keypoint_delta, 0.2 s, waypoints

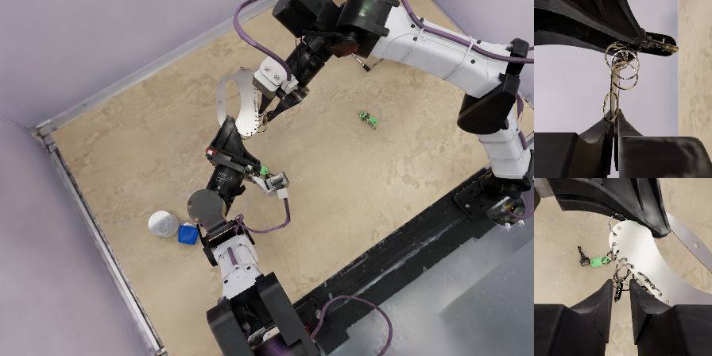R -1 605 284, -63 54 -56, -73 -16 67, 18. L -67 602 261, 38 -4 92, 6 100 2, 2. Camera 809, 0 97 24, 100 0 0

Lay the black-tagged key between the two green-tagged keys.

R500501500491498508508501492 L496499505501496498502505499
